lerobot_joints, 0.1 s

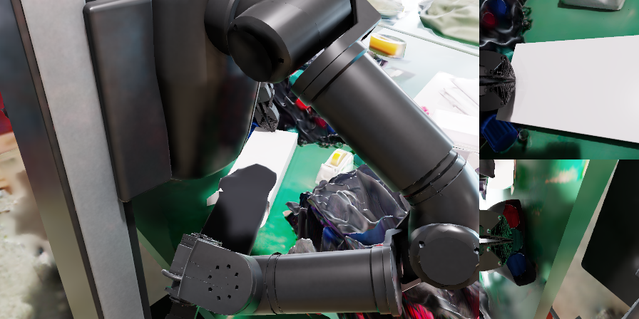R joints -21 -54 133 -123 150 21 71, 7 -73 34, 54 45 -71, -49 86 16, 0. L joints -41 57 -67 -108 -47 -1 -57, 448 178 53, 34 -17 -93, -47 82 -32, 0. Camera -402 -561 716, 57 59 -57, 72 -70 0
{"right_j1.pos": -21.1, "right_j2.pos": -53.8, "right_j3.pos": 132.9, "right_j4.pos": -122.9, "right_j5.pos": 149.9, "right_j6.pos": 20.8, "right_j7.pos": 70.6, "right_grip.pos": 0, "left_j1.pos": -40.9, "left_j2.pos": 56.8, "left_j3.pos": -67.3, "left_j4.pos": -108.2, "left_j5.pos": -47.2, "left_j6.pos": -1.4, "left_j7.pos": -56.5, "left_grip.pos": 0}

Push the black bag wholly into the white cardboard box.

{"right_j1.pos": -21.8, "right_j2.pos": -54.2, "right_j3.pos": 132.8, "right_j4.pos": -124.4, "right_j5.pos": 150.2, "right_j6.pos": 20.4, "right_j7.pos": 70.7, "right_grip.pos": 0, "left_j1.pos": -40.7, "left_j2.pos": 56.6, "left_j3.pos": -67.6, "left_j4.pos": -107.8, "left_j5.pos": -46.8, "left_j6.pos": -1.9, "left_j7.pos": -56.6, "left_grip.pos": 0}
